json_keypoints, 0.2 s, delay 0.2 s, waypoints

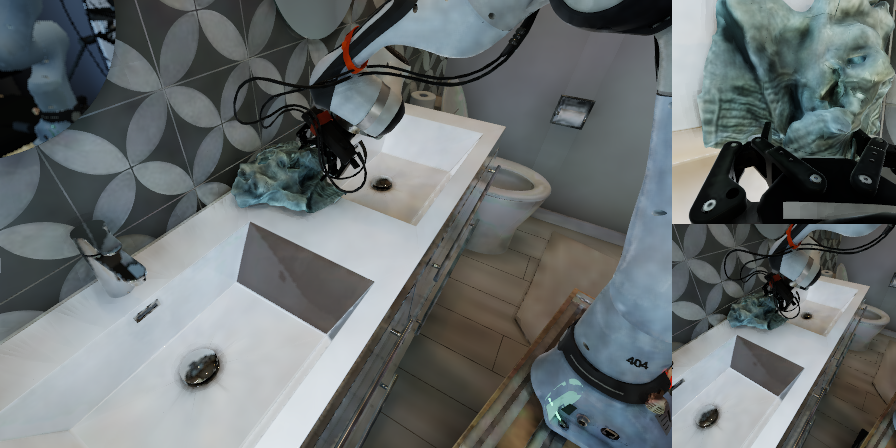R 695 42 171, 46 31 -83, 83 19 53, 88. Camera 63 500 647, 57 -50 -65, -65 -76 0
{"arm": {"points": [639.8, 5.0, 270.2, 650.9, 31.8, 141.9, 739.9, 52.4, 199.2]}}

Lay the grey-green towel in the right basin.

{"arm": {"points": [645.7, 6.3, 262.1, 676.2, 37.6, 145.7, 729.1, 49.9, 180.9]}}
